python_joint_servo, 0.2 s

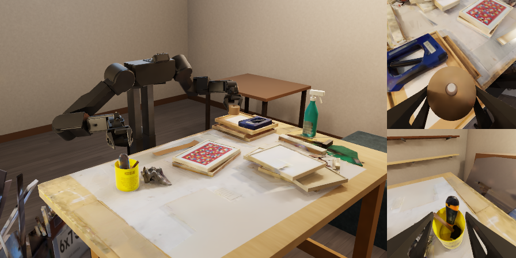R joints 13 52 8 -133 -38 -62 29, 354 -417 189, 89 -38 -27, -41 -91 -7, 62. L joints -42 -44 56 98 76 -64 -65, 187 477 125, 56 -42 -72, -58 -82 3, 68. Camera 1662 -1186 806, -70 63 -34, 67 74 0
right.servo_j([0.221, 0.913, 0.148, -2.327, -0.669, -1.084, 0.502])
right.gripper.move(0.062)
left.servo_j([-0.740, -0.760, 0.973, 1.709, 1.319, -1.116, -1.127])
left.gripper.move(0.068)

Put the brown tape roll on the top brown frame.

right.servo_j([0.221, 0.913, 0.148, -2.327, -0.669, -1.082, 0.504])
right.gripper.move(0.064)
left.servo_j([-0.704, -0.732, 1.002, 1.639, 1.268, -1.184, -1.110])
left.gripper.move(0.027)
